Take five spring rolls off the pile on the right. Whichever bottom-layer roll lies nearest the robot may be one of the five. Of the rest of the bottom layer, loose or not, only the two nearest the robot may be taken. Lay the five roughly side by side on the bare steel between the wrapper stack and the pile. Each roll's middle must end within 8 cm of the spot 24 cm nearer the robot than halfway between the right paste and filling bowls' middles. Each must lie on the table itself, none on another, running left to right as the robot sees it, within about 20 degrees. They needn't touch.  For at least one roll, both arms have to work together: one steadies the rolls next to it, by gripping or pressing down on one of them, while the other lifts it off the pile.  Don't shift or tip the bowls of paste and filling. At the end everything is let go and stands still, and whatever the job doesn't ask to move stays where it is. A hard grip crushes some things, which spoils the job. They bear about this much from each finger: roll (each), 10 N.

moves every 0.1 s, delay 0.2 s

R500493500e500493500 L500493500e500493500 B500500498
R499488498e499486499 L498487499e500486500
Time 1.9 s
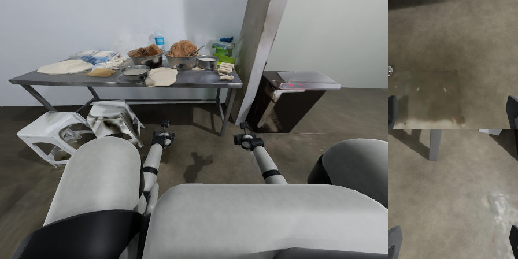C546 R586656385511566575598479504089e578601267 L450654387488566574598520498089e458601269

R498483498e499481499 L498481499e500480500
R499481498e500479500 L499478499e500478500
R499481498e500478500 L499478499e500478500
R498481498e499479499 L498479500e500478500
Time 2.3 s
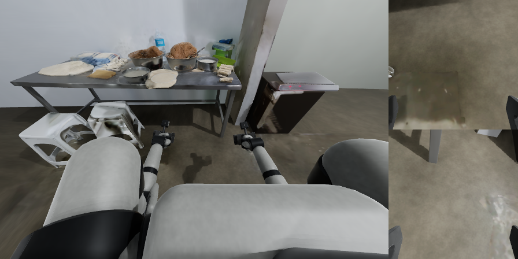C547 R584659380511566575598479504089e576606263 L448658383488566574598520498089e456605265

R498481499e499479499 L499478500e500478500
R498481498e499479500 L499478499e500478500
R499480498e500478499 L499478499e500478500
R499481498e500478499 L498478500e500478500
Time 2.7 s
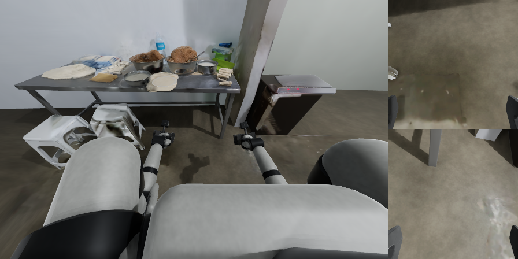C546 R585656383511566574598479504089e577602265 L449654386489566574598520497089e457601268

R499481498e499479499 L498478500e499478500
R498481499e499479499 L499479500e500478500
R499481499e499479500 L498479499e500478500
R499480498e500479499 L499479499e500478500
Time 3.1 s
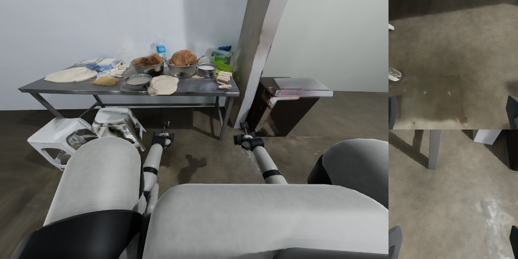C546 R585657384512566574598479503089e575603266 L448655387489566574598520497089e455602270

R499480498e500478499 L499478499e500478500
R499481498e500478499 L498478500e500478500
R498481498e499479499 L499479500e500478500
R498481499e499479499 L499479499e500478500
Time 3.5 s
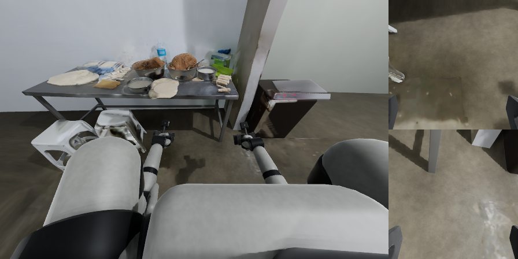C546 R585656386510566575598479506089e578603268 L448655386487566574598520499089e458602269

R499481498e499479499 L499479499e500478500
R499480498e500478499 L499478499e500478500
R499480498e500478499 L498478499e500478500
R499481498e499479499 L499479499e500478500
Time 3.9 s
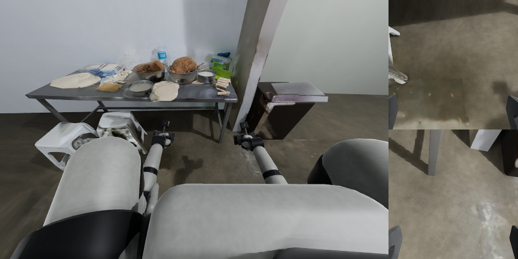C546 R586655380511566574598479503089e576601262 L449653383489566574598520497089e457600265

R498481499e499479499 L499478500e500478500
R499481498e500479499 L498478500e499478500
R500481498e500479499 L499479500e500478500
R499481498e499478499 L498479499e500478500
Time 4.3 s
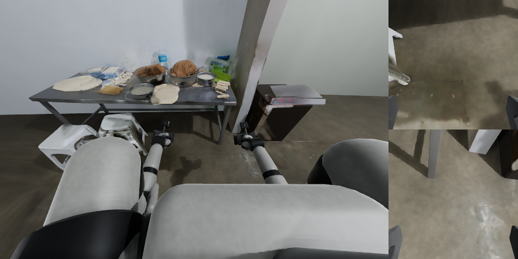C546 R584655381511566575598479504089e576601263 L448653383488566574598520498089e456600265

R499481498e499478499 L499478499e500478500
R499480498e500478499 L499478499e500478500
R499484498e500482499 L498482500e500481500
R499491499e499489500 L498489500e500488500
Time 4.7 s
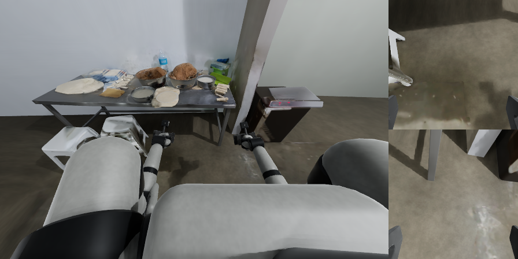C546 R583654385510566575598479505089e575600267 L446652386488566574598520498089e455600268

R498498498e499494500 L499496499e500494500
R499501497e499496500 L499500498e500495500
R499502498e498496500 Le500495500
R498501498e498496500 Le501496500
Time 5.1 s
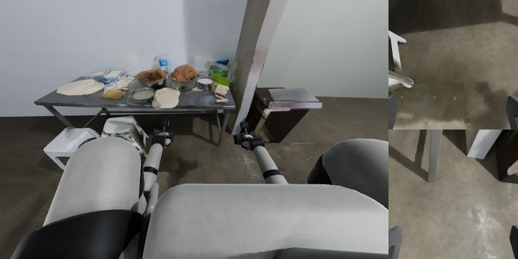C546 R583657383511566575598480503089e574604266 L447655387489566575598520497089e454603269

R498502498
R499502498
hold
hold
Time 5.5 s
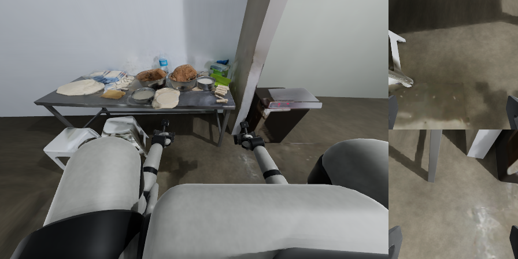C546 R583657383511566574598480503089e575604265 L447655386489566574598519497089e454603268

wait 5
R498489499497493499460 L499484496501504498460
R496479499494486497460 L498469492501508497460
R498470501494483496460 L496457482502513495460
R498466503495483496469 L491455470502515494460
R496469500495483496485 L489456460502517494462
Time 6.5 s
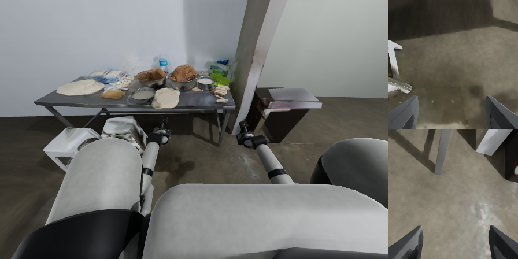C546 R582654381504571571596479516046e580601265 L447645385497564577598517490047e448603264

R495472498494483496500 L491458456501518493478
R495472498493483496500 L492461455500518493500
R495469500494483495500 L494462456501517494500
R494468500495483495500 L496468459501515494500
